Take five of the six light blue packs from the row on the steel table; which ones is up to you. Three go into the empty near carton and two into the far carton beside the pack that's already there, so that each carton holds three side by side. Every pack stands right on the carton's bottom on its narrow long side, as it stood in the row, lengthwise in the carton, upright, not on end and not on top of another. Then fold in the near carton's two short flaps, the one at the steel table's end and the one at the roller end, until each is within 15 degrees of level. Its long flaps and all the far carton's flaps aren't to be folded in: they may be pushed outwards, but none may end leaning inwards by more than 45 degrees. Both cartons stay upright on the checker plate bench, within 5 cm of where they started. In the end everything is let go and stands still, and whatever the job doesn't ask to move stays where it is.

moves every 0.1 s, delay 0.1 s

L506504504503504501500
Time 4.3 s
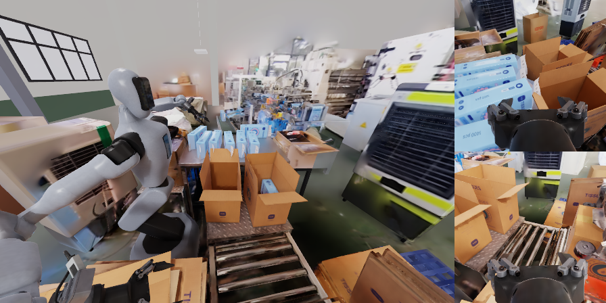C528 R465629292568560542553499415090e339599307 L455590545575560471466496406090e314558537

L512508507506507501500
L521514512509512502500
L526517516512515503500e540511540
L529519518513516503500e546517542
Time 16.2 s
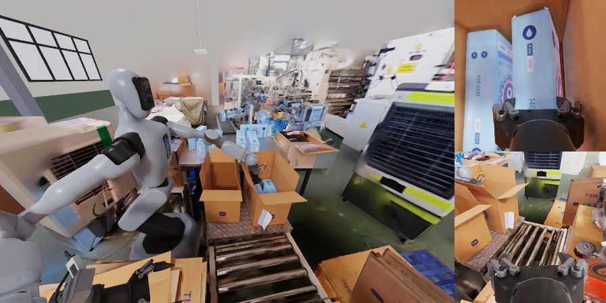C528 R465629292568560542553499415090e339599307 L561711461520596482403518487077e464601488

L487523498500500503490
L490517498
L492509498
L494505499
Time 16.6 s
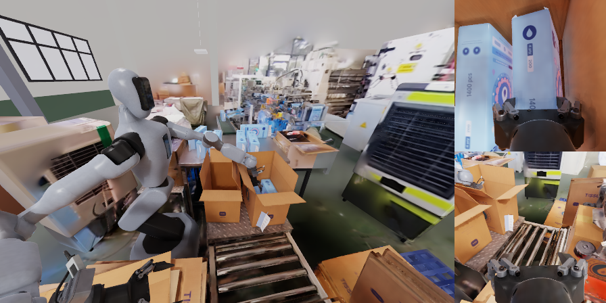C528 R465629292568560542553499415090e339599307 L558716461519597482402517486077e463604486

L495504500
L495504500
L495504499
L496504499
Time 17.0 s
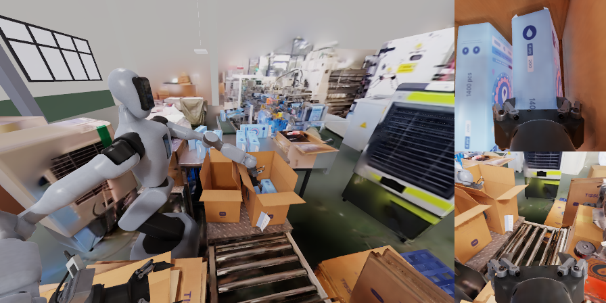C528 R465629292568560542553499415090e339599307 L558717461519597482402516486077e463604486

L497503500
L497503500
L498502499
L498502499
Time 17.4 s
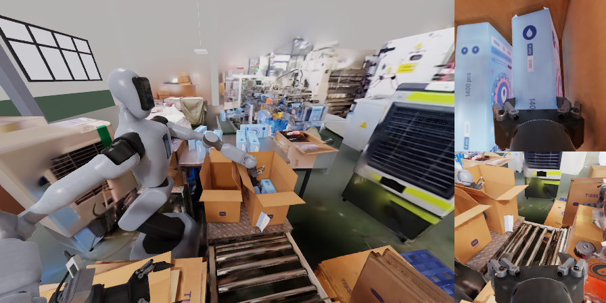C528 R465629292568560542553499415090e339599307 L558717461518597482402516486077e463605486

L498502500
L498502500
L498502500
L498502500
L498502499
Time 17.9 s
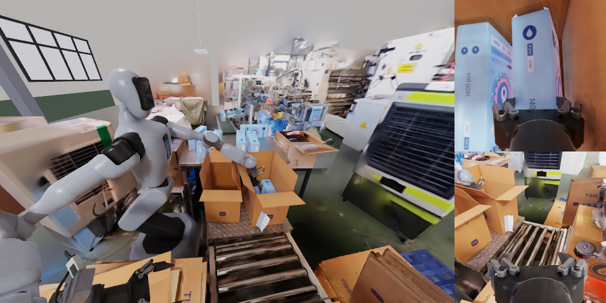C528 R465629292568560542553499415090e339599307 L558717461518597482402516486077e463605486

L498501499
L498501500
L498502500
L499502499
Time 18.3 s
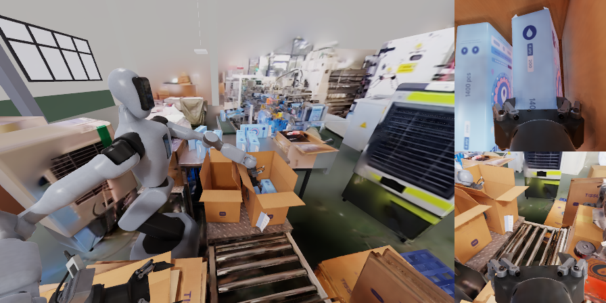C528 R465629292568560542553499415090e339599307 L558717461518597482402516486077e463604486

L499502500
L498501500
L498501500
L501501500500500500514
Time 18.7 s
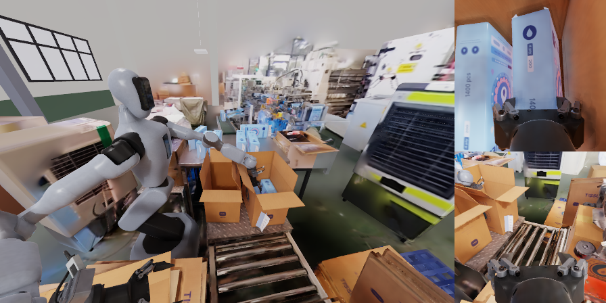C528 R465629292568560542553499415090e339599307 L558717461518597482402516486077e463605486

L504500500500500499506
L503500500500500499505
hold
hold
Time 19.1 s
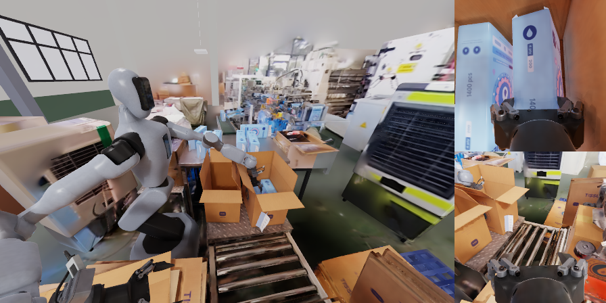C528 R465629292568560542553499415090e339599307 L558717461519597482402516486082e462605485

hold
hold
L502489500500500499500
L504478501
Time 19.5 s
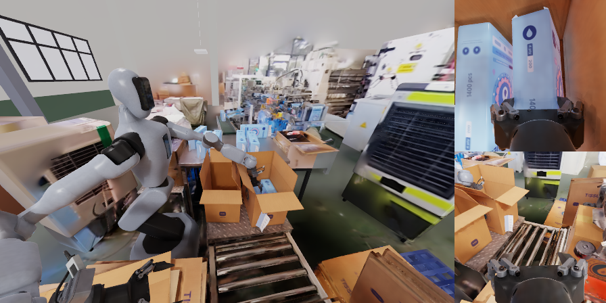C528 R465629292568560542553499415090e339599307 L558717461519597482402517486082e463604487

L508459500500501497500
L517444500500500495500
L521432501500500494500
L523426501500500493500
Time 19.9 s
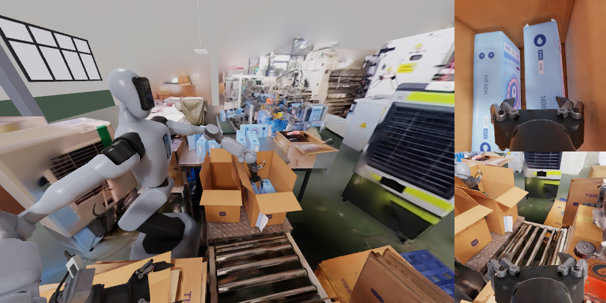C528 R465629292568560542553499415090e339599307 L560703462521596483403519487083e465591498

L521422502500500493506
L518422504500500494506
L513422504500500496505
L511421505500500496500
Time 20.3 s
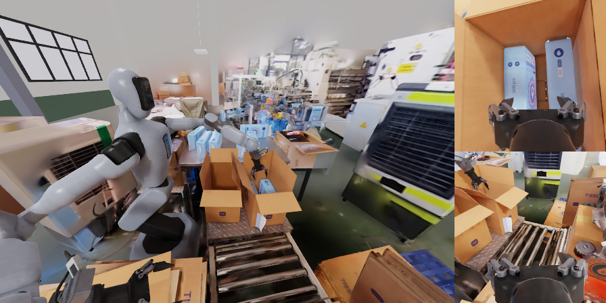C528 R465629292568560542553499415090e339599307 L565675462527595483404525488088e464574506

L510420506500500496500
L509421507500499497500
L509421506500499497500
L509422506500499496500
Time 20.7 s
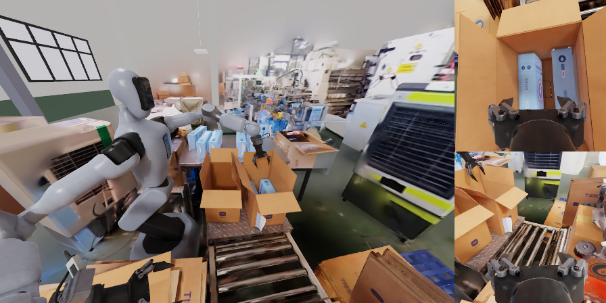C528 R465629292568560542553499415090e339599307 L566647464528594483404526488088e462559510

L509435506500499496500
L507448506500499497500
L506471505
L506484502
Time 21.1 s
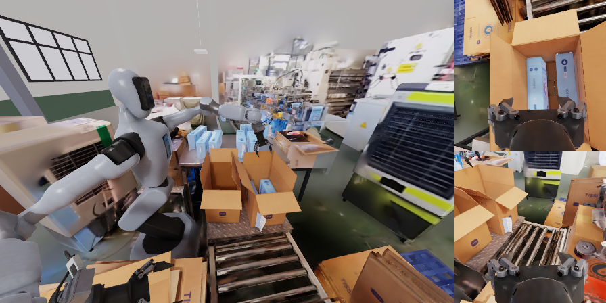C528 R465629292568560542553499415090e339599307 L567626465530594483405528488088e459549510

L504493501
L504494502
L504493502
L504493502
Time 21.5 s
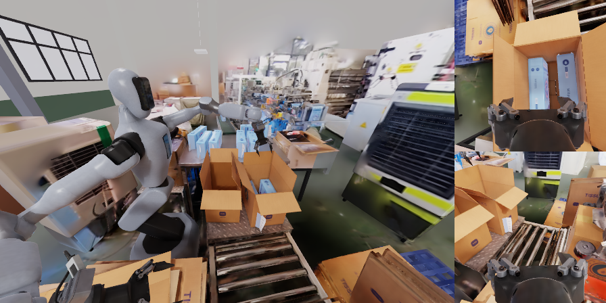C528 R465629292568560542553499415090e339599307 L567625465531594483405529488088e459548510

L503494501
L502496501
L501498500
hold
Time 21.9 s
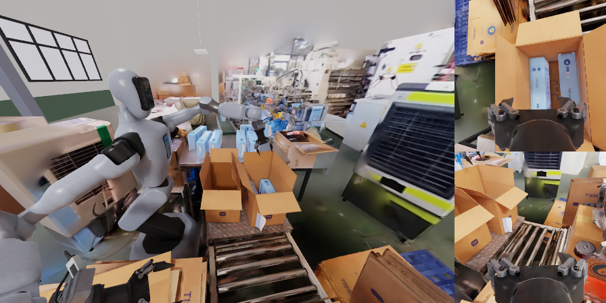C528 R465629292568560542553499415090e339599307 L568624466531593483405530488088e459548511

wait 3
L496500513
L492500527
L486500548501501500500
L482501559501503500500
L479501564
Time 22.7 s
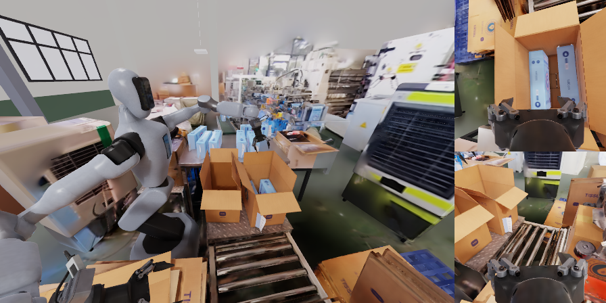C528 R465629292568560542553499415090e339599307 L565623479532593484405531489088e454546520

L478501565501502501500
L478501563
L479501564500502501500
L479501565500502501500
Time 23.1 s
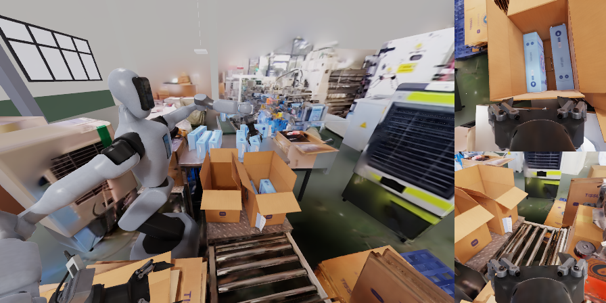C528 R465629292568560542553499415090e339599307 L556623505531594483405530493088e444546535

L480501566501501500500
L480500566501501500500
L479500566501502500500
L480500567
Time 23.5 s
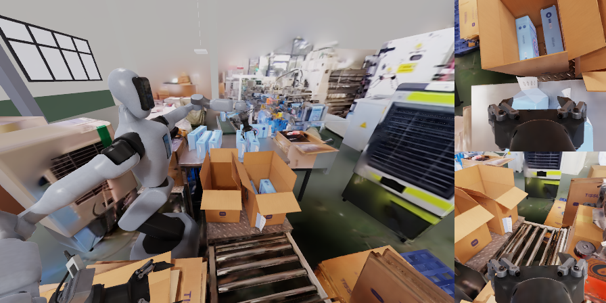C528 R465629292568560542553499415090e339599307 L548623531530594484405530497088e434548545

L480500567500501500500
L480501567500501501500
L480502568501501501500
L479503567
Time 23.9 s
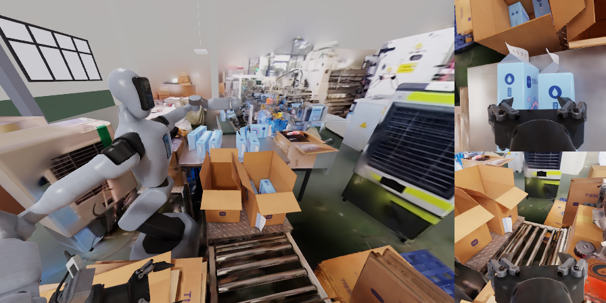C528 R465629292568560542553499415090e339599307 L540622557530594483405530501088e429551551

L479502567501500500500
L484502554
L488502542500499500500
L494502521
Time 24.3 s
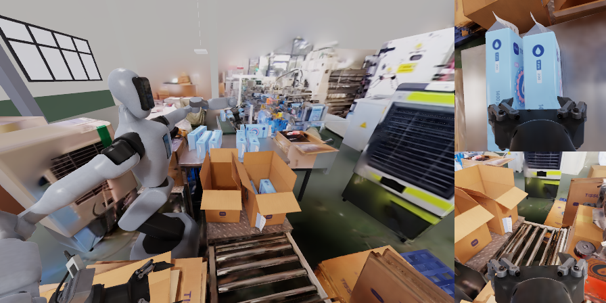C528 R465629292568560542553499415090e339599307 L533622581529594484405530503088e429554552

L498502507
hold
L500502499
hold
hold
